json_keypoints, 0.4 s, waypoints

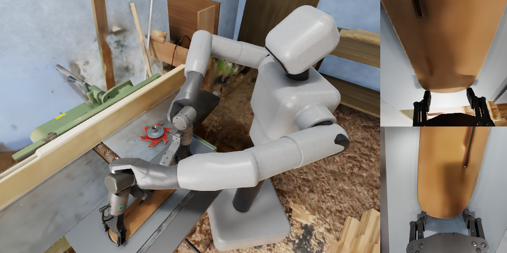R 406 53 14, 6 9 -99, 81 -58 0, 65. L 672 307 17, 31 27 -91, -67 74 -1, 64. Camera 441 543 758, -9 -69 -72, -99 14 0
{"right": {"points": [398.4, 42.1, 133.3, 371.1, 77.8, 14.2, 440.2, 28.2, 13.8]}, "left": {"points": [635.3, 274.6, 126.8, 643.8, 338.3, 17.0, 700.5, 276.3, 17.6]}}

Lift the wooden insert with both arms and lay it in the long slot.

{"right": {"points": [396.5, 43.3, 137.1, 369.3, 83.7, 18.1, 443.8, 29.0, 18.4]}, "left": {"points": [635.5, 270.2, 122.6, 640.2, 335.5, 11.8, 701.6, 266.4, 12.3]}}
